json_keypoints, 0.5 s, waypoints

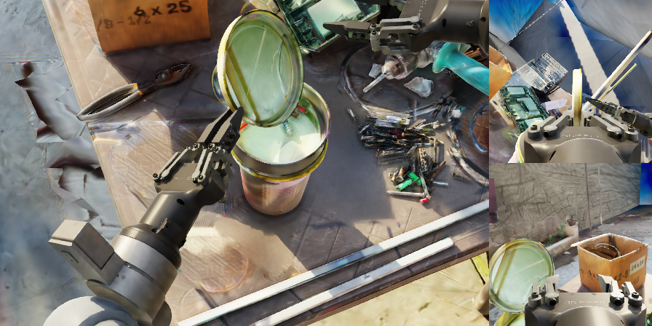R 620 -254 291, 67 69 -29, 69 -72 -12, 59. L 538 -84 278, 65 -76 0, -59 -50 63, 13. Camera 126 72 966, 45 -18 -88, -38 -92 0
{"right": {"points": [539.8, -336.0, 326.1, 592.7, -225.4, 296.2, 646.6, -281.6, 286.6]}, "left": {"points": [460.6, 7.7, 277.9, 528.5, -92.1, 288.4, 548.0, -75.5, 267.4]}}

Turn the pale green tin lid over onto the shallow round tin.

{"right": {"points": [499.5, -379.0, 293.0, 542.2, -256.0, 257.9, 624.0, -347.8, 251.5]}, "left": {"points": [459.9, 7.5, 276.3, 529.8, -90.5, 276.3, 545.1, -77.6, 276.8]}}
